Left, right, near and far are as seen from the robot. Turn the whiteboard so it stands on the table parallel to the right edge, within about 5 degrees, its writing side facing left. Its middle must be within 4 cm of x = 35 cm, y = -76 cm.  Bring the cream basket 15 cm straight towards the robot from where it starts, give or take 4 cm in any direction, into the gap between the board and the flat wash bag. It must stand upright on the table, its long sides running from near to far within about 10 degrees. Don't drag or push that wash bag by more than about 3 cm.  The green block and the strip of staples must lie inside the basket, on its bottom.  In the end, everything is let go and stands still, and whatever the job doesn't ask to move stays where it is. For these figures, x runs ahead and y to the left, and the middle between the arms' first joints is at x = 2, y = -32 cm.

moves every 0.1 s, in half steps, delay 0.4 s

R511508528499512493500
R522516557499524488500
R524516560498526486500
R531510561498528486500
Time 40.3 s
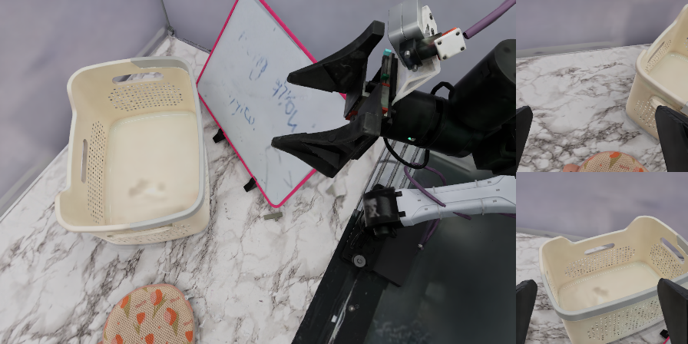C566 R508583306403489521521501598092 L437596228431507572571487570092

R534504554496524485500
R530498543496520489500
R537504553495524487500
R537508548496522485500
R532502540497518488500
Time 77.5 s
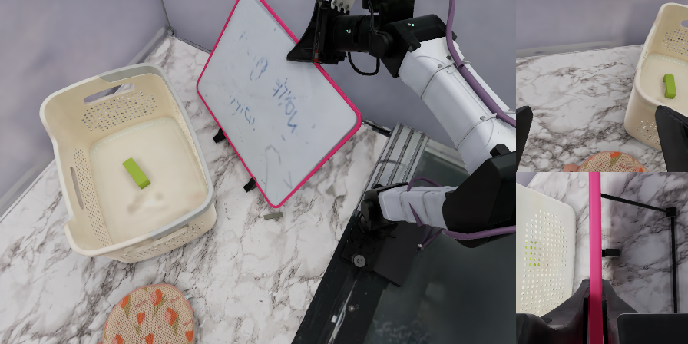C566 R517629367429550550571556544007 L437597228431507572571487570092

R476432504512460494493
R464434496508450502493
R456434490507442508493
R452434484506436512493
R454434480504434515493
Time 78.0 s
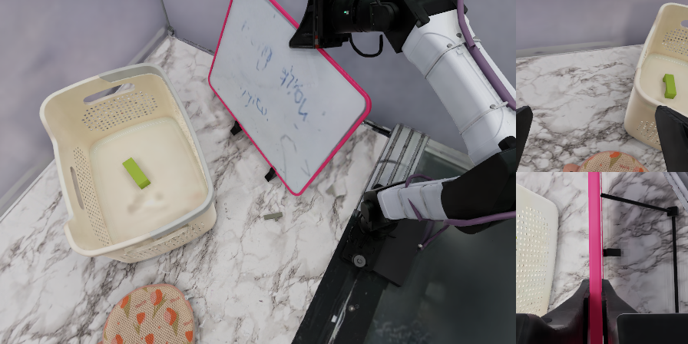C566 R518621370435557550575540553007 L437597228431507572571487570092

R453434478503434517493
R462452473500446518493
R469472467498458519493
R475490464495470520493
R478500467495478520493
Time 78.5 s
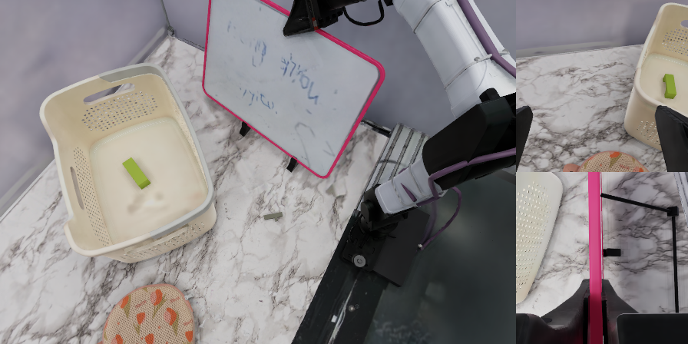C566 R513617373428561533560532573007 L437597228431507572571487570092

R483510481500484518493
R488514492507486512493
R498522508514488502514
R504532529522490495500
R509540542528492489506
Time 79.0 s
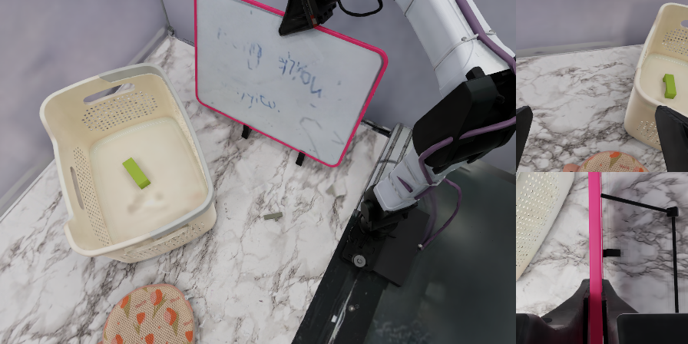C566 R511618373423560523548530583007 L437597228431507572571487570092

R511536536525494490495
R511530528519494489495
R506526512511494492500
R506528512511492492517
R508530515513492491516
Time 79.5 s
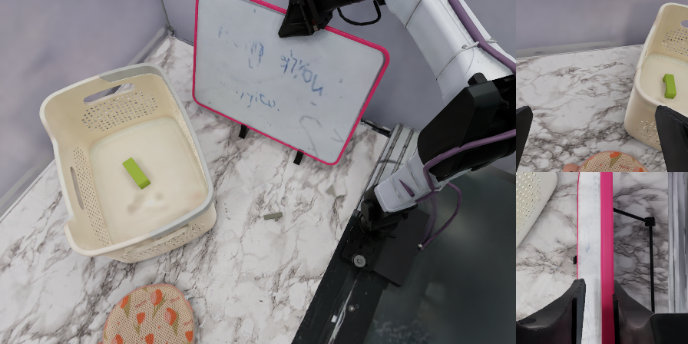C566 R512621378423557529545516588018 L437597228431507572571487570092

R508530515511494490512
R506522507505494494500
R503520504504494495500
R502520501502494496500
R499518497
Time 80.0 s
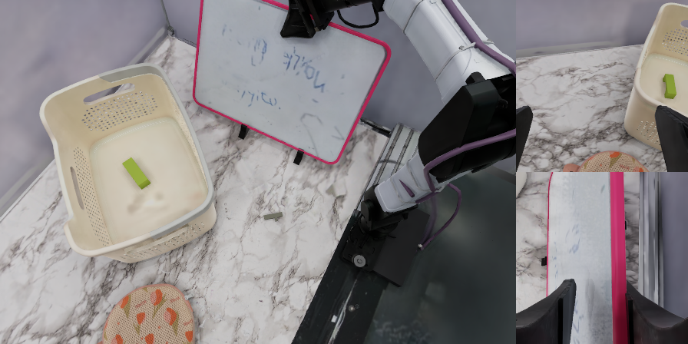C566 R514624382426557535545504589033 L437597228431507572571487570092

R497514492496496500500
R495512487492496503500
R496510485491496505500
R495508482489494504500
R493508481489494504500
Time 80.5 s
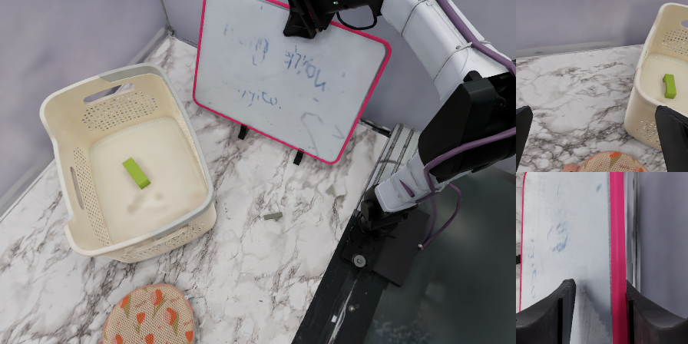C566 R515626386429558540545494589034 L437597228431507572571487570092

R493506481489494504500
R493506481489494504500
R493506481489494504500
R494506484492496503500
R496504489495498502500
R497502496
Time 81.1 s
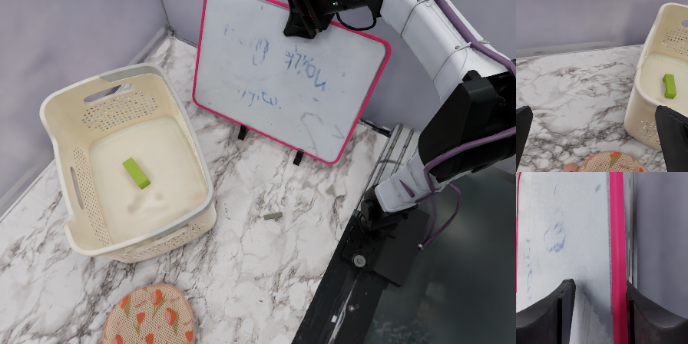C566 R515626386429557540545493589034 L437597228431507572571487570092

hold
hold
R500500504
R500498504
R500500504
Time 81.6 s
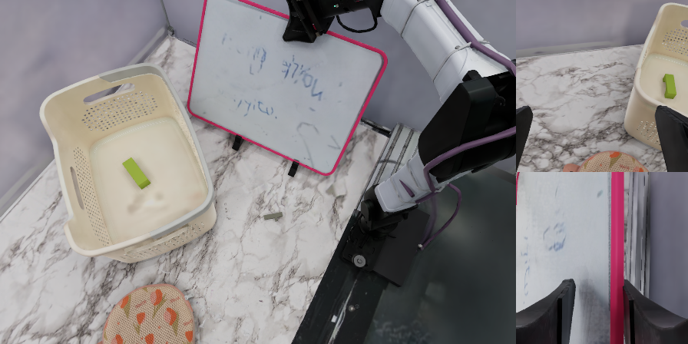C566 R515627383427558536543498590034 L437597228431507572571487570092

R500500504
R502498505
R502498505
R502498505
R500498504
R500498504
R502498505
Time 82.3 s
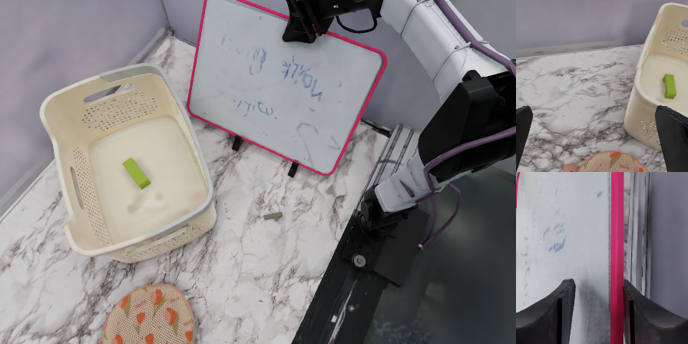C566 R515627383427558536543498590034 L437597228431507572571487570092

R503498504
R503498504
R504486502501500498515
R507474499501500498515
R512448493501500498521
R515422487500500500511
R522392473501510498508
R527378457500518496500
R523412433489530490500
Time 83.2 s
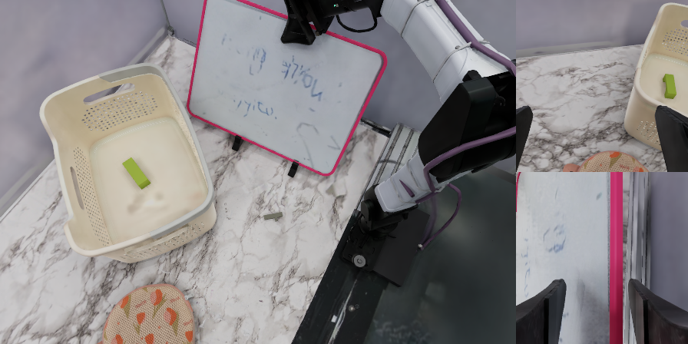C566 R515626383427558536543498590050 L437597228431507572571487570092

R521444415479536488500
R514498400466540484500
R517528404460542481500
R519538432467538482500
R519556441467536480500
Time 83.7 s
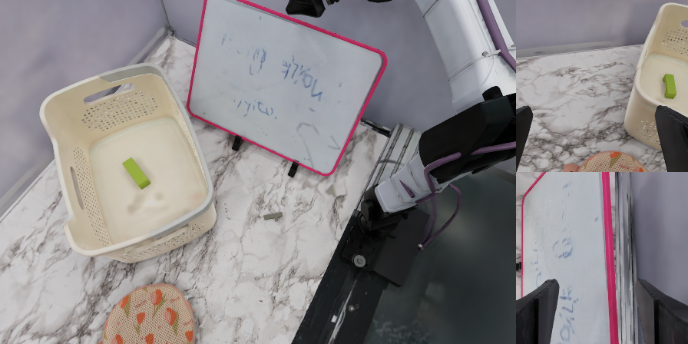C566 R516605380429555544549494587059 L437597228431507572571487570092

R517570442466534479500
R514576438466534479500
R510576436467532480500
R511574439472532480500
R515574441472532480500
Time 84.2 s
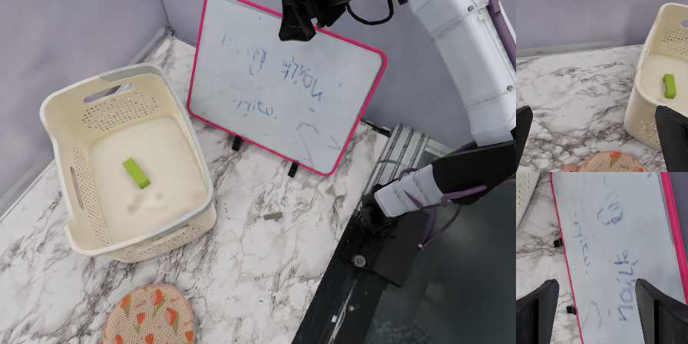C566 R515608363440567543562504579059 L437597228431507572571487570092

R515554459479528483500
R516556461482528482505
R514560458482528482505
R512574448478528481500
R510556460484524483500
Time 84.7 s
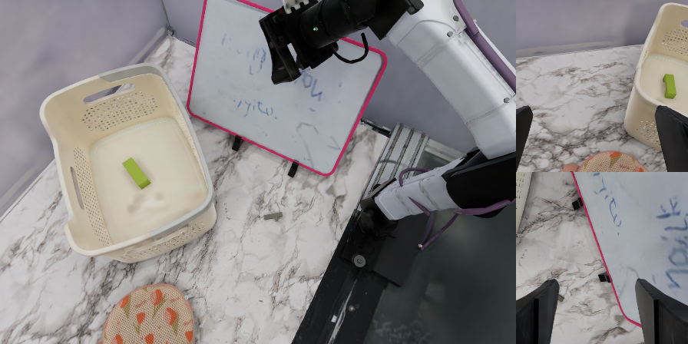C566 R513622350452580535571512569059 L437597228431507572571487570092

R510554465485526484500
R509556462485528484500
R510570452481530480500
R508554464485526484500
R507552468488528483500
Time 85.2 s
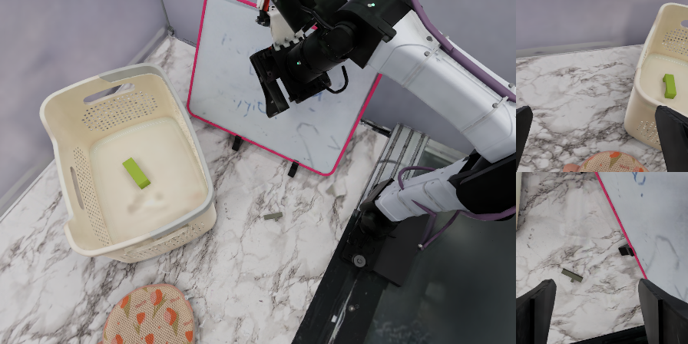C566 R512634340462588528579515559063 L437597228431507572571487570092

R507560468488528483500
R505574458485530480500
R507560468489524481500
R503560470489526481500
R503564470489528481500
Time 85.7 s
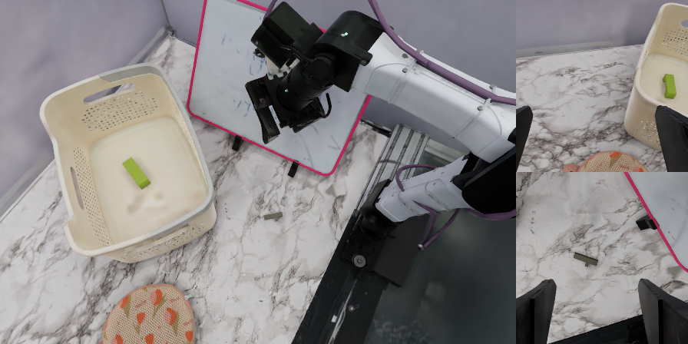C566 R512645330472594521587516546063 L437597228431507572571487570092

R505578458484530477500
R507564468488524479500
R507562468490526480500
R506564465490526480500
R508574455486528478500
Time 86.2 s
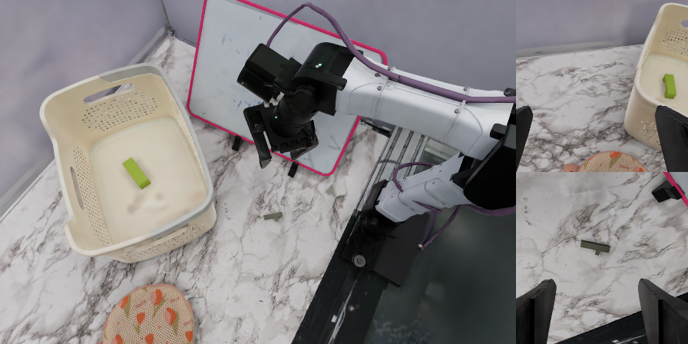C566 R511657320482598512593513534063 L437597228431507572571487570092

R509562467488522479500
R508554473489522481500
R507544477492520485500
R510546474492516485500
R513544473490514484500
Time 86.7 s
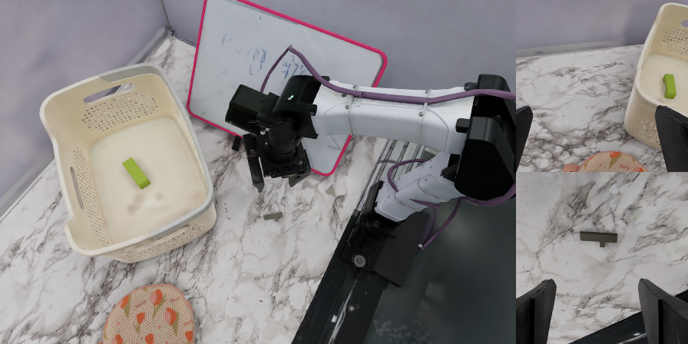C566 R511669311493600505597506522063 L437597228431507572571487570092

R512538479492512485500
R513528486493510486500
R515526492497506488500
R516524494499504488500
R520528496499502488500
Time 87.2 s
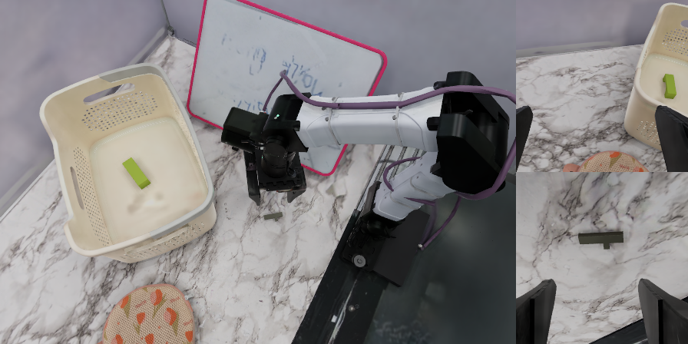C566 R510676307497600500599503512063 L437597228431507572571487570092

R519528498499500488500
R519530498499500488500
R518522500499500488500
R518516500499500488500
R518512500499500488500
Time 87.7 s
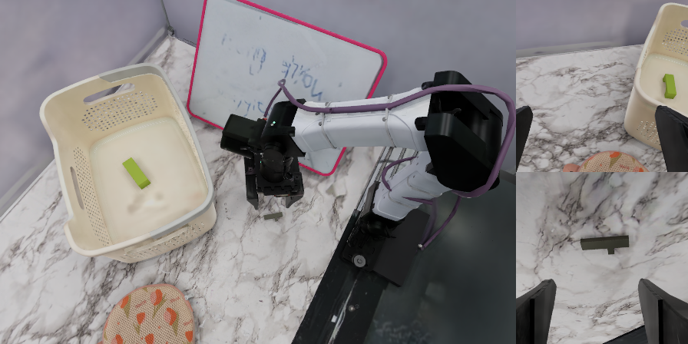C566 R510679306497600499599504510063 L437597228431507572571487570092

R521510499500500487500
R521510497500500487500
R521510499500500487500
R518506500501500489500
R515502501502500492500
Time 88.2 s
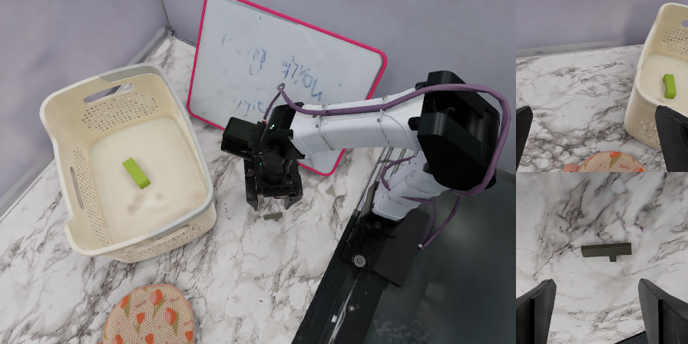C566 R510681306496600499599504509063 L437597228431507572571487570092

R513500502503500495500
R508500502
R505498503
hold
hold
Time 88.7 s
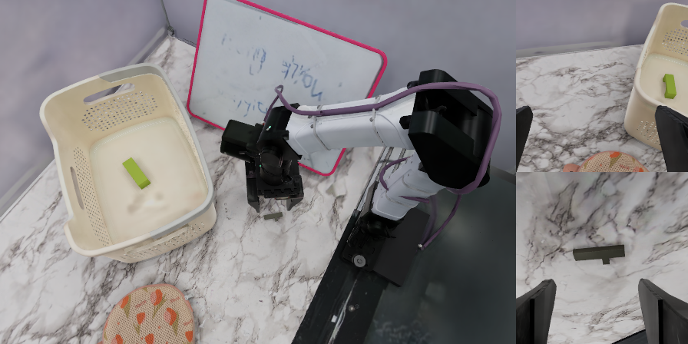C566 R511682305500600498600500509063 L437597228431507572571487570092

hold
hold
hold
R496504498
R495510497499498502500
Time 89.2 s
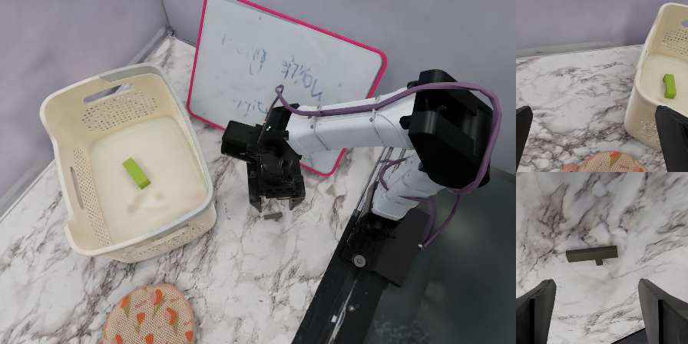C566 R512682305502600499600498509063 L437597228431507572571487570092

R495512497
R490514498501496503500
R488518497501494503500
R486518498500494504500
R485522499
R485524499
R485522499
R485524499501494503500
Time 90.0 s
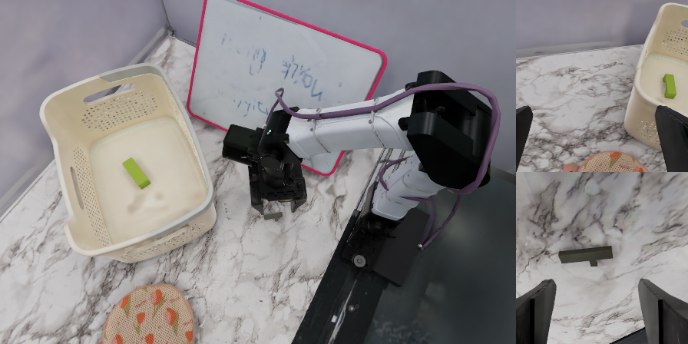C566 R513684304503600498599497511063 L437597228431507572571487570092

R485524499
R487522500
R488522503
R488522503
R488520503
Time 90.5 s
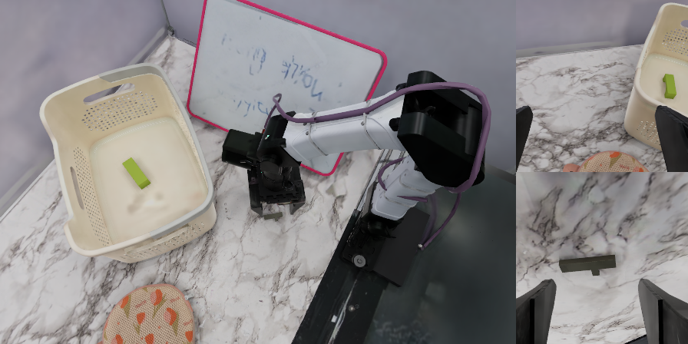C566 R513687304503600498599497512063 L437597228431507572571487570092

R489524504
R489524504
R489522504
R489522504
R488522503
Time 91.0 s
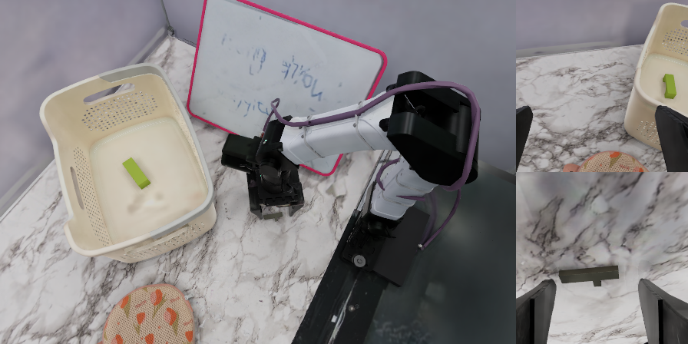C566 R513689304503600498599497512063 L437597228431507572571487570092

R500500500500500500500
hold
R500498500
hold
R497500501500500500495
R497500501500500500495
R497500501500500500494
R497500501500500500494
R497500501500500500495
